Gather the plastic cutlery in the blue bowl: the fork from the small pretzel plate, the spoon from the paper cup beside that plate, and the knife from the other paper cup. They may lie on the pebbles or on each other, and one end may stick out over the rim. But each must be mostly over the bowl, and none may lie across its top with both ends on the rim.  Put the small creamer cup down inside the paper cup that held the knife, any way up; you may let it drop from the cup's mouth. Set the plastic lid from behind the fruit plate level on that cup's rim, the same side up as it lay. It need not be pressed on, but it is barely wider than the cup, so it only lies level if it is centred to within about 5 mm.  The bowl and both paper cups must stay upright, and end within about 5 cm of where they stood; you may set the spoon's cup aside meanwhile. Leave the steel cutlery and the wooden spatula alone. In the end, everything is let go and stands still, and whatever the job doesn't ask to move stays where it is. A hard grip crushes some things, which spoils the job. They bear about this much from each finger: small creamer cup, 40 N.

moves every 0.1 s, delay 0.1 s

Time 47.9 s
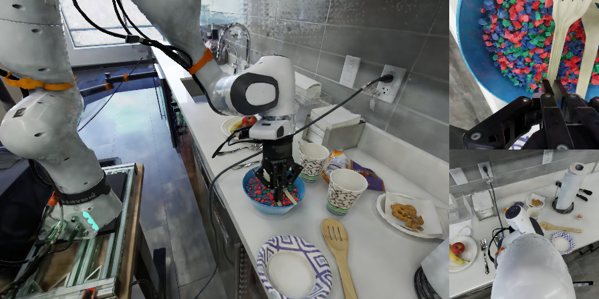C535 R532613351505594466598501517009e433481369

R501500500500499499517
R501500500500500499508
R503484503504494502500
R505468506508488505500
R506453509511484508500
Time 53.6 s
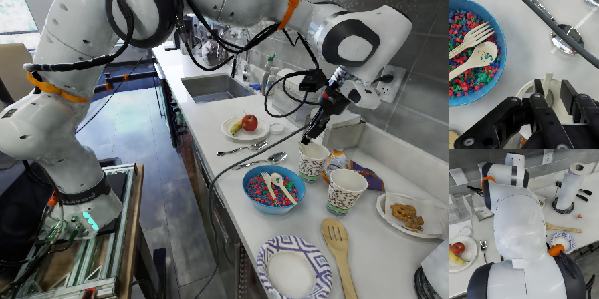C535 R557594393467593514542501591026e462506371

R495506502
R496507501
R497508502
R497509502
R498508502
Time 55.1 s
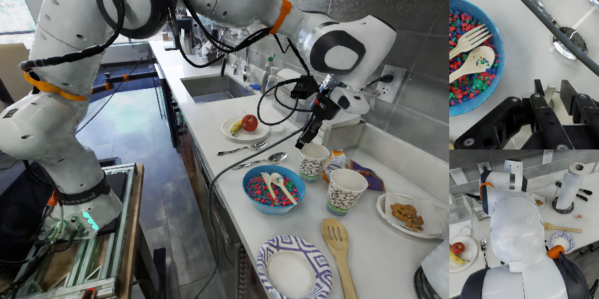C535 R554598394469594514541500591026e459502372

R501501498
R502501499
hold
hold
R502500500500500500474
R502500500500500500474
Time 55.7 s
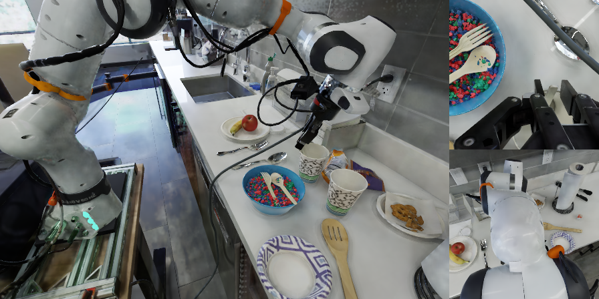C535 R554598394469594514541500591024e459502372

R502500500500500500477
R502500500500500500487
R502500500500500500491
R502500500500500500491
R502500500500500500491
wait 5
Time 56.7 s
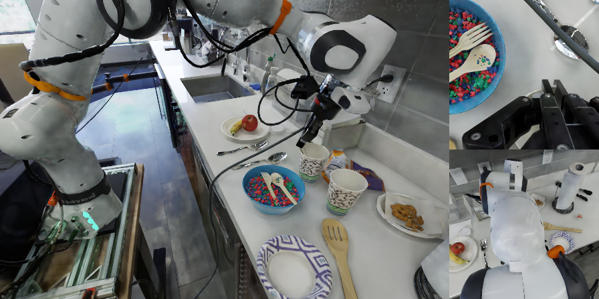C535 R555598394470594514541500591009e459502372

hold
hold
hold
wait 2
R495483502
R492467503
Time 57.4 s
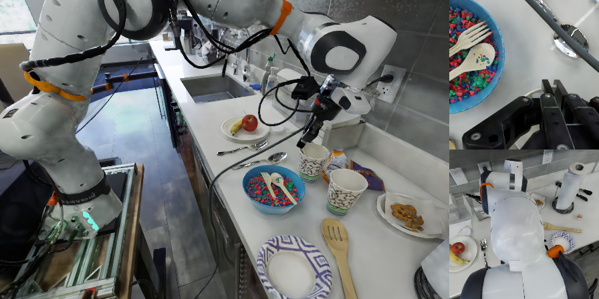C535 R555598394470594514541500591009e459502372

R490459509498506496491
R488456513495511490491
R484459518493516486491
R480464521491519483491
R475468521490520482491
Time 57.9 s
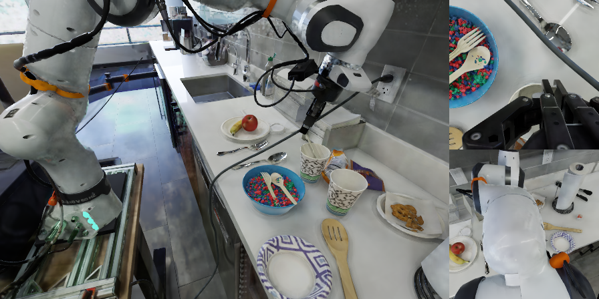C535 R557586397479597512549499587009e453496373

R473471518490521481491
R470479513490521482491
R469486508490522484491
R468497502489523487491
R469505498489525490491
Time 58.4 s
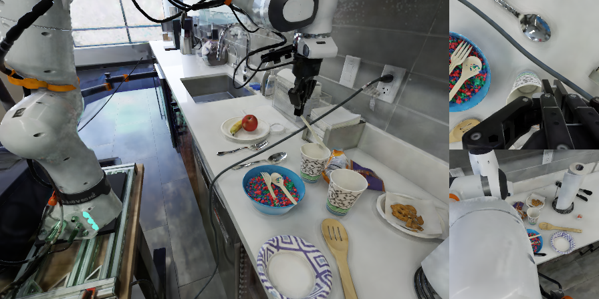C535 R553576405503600500568498573009e437484375

R470511496489525491491
R471514495488525491491
R472514494488525491491
R471514493488525491491
R467517486490521493491
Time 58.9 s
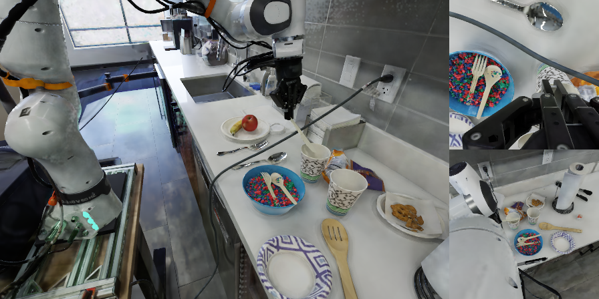C535 R546580404510598480587501549009e431481376

R463521478492518495491
R461521474494514496491
R460522469495512497491
R459521468496510497491
R458522468497509497491
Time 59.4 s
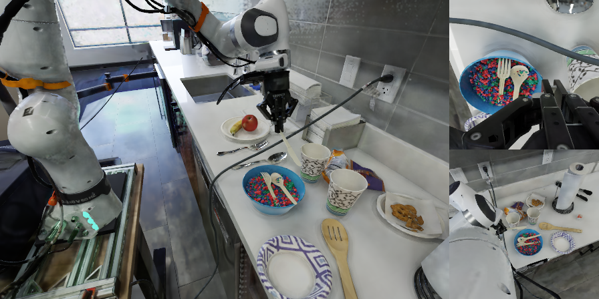C535 R538588396509594466595502531009e428480376

R464517476498506498491
R464518477498506498491
R465518478498506498491
R466519478498506498491
R467518480499505498491
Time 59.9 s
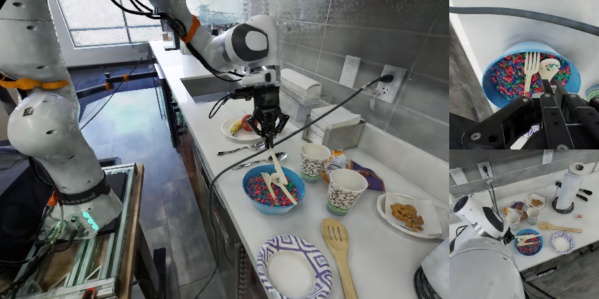C535 R529596385507591459598502522009e426479374

R473513485500504498491
R478513491501503498491
R483513496502501498491
R485513498502501498491
R486513498502500498491
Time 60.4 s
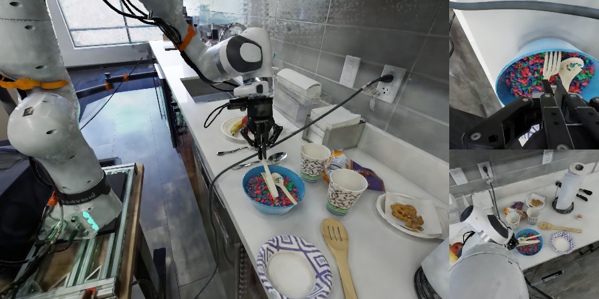C535 R524601381506590456598502518009e425478374

R488513499
R489513499
R489514499
R490515499
R491512499
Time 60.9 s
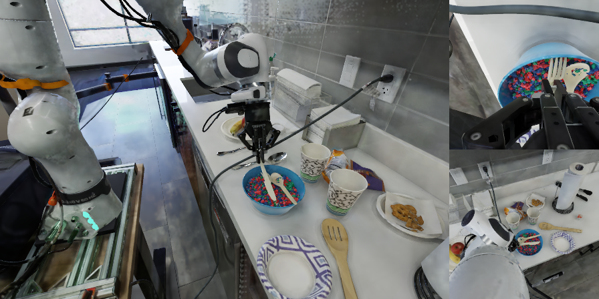C535 R523604380507590456598502518009e425478374

R491510499
R492507500
R492505500
R492505500
R492505500
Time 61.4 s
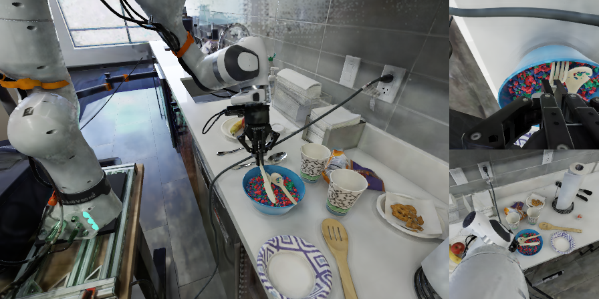C535 R523606380507590456598502518009e426479374

R492504500
R493501500
R495498500
R497496501
R498495501
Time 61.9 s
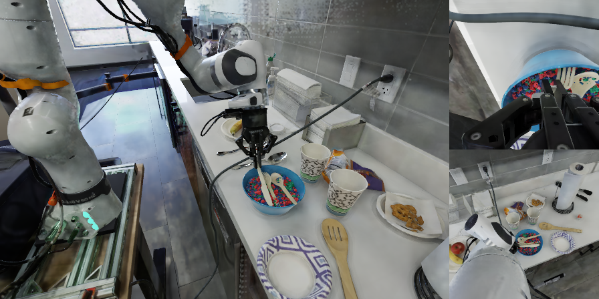C535 R521608380507590458598501518009e426479374

R499497501
R499498501
hold
hold
hold
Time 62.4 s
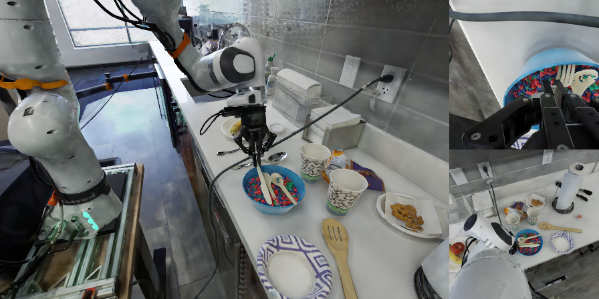C535 R521607380508590458598500518009e424478373

hold
hold
R500501499500501501517
R500501500500501501517
R500501500500500501516
R500501500500500501508
